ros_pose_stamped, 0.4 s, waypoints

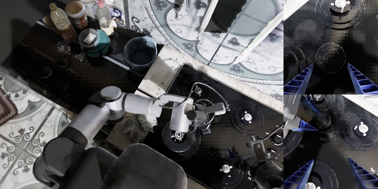R 362 -312 77, 46 46 -76, 70 -71 0, 82. L 438 -165 17, 41 -49 -77, -77 -64 0, 81. Camera 115 3 959, 27 15 -95, 50 -87 0
right_pose: {position: {x: 0.3622, y: -0.3119, z: 0.0770}, orientation: {x: -0.869, y: -0.355, z: -0.319, w: 0.132}}
right_gripper: {position: 0.0821}
left_pose: {position: {x: 0.4381, y: -0.1647, z: 0.0172}, orientation: {x: 0.851, y: -0.400, z: 0.310, w: 0.144}}
left_gripper: {position: 0.0813}

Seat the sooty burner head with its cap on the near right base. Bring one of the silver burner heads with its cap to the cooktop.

right_pose: {position: {x: 0.3651, y: -0.3049, z: 0.0767}, orientation: {x: -0.869, y: -0.355, z: -0.319, w: 0.132}}
right_gripper: {position: 0.0823}
left_pose: {position: {x: 0.4350, y: -0.1472, z: 0.0532}, orientation: {x: 0.852, y: -0.396, z: 0.309, w: 0.144}}
left_gripper: {position: 0.0822}
